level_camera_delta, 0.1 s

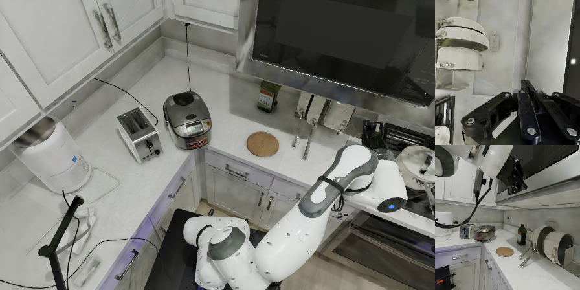R 524 683 637, 18 13 97, -1 -99 13, 0. Camera 1194, 0 78 62, 100 0 0

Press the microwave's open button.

R553433483508506502499
